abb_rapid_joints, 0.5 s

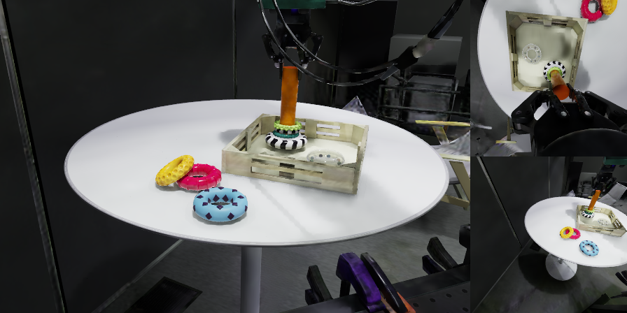R joints 6 41 -14 -80 11 118 26, 713 -53 182, -5 1 -100, 57 82 -2, 39. Camera -159 380 366, 88 -30 -38, -32 -95 1
MoveAbsJ [6.0,41.0,-13.9,-80.4,11.2,117.6,26.0], vmax, fine, tool0;
g_MoveTo 39.3;

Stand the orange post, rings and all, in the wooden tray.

MoveAbsJ [6.4,41.3,-14.1,-80.9,11.1,120.2,26.6], vmax, fine, tool0;
g_MoveTo 66.0;
